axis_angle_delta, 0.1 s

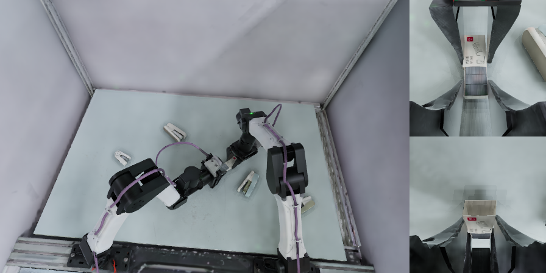R 389 -129 22, -11 12 -99, -75 -66 0, 31. L 352 -87 29, 66 -73 -17, -74 -67 0, 27. Camera -84 -28 938, 54 2 -84, 7 -100 2

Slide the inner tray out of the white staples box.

right position: 1.5 -1.9 0.0; rotation: -0.76 0.31 0.57 0.7; gripper: 2.9
left position: 0.0 0.1 -0.2; rotation: 0.66 0.75 -0.04 0.7; gripper: 2.5
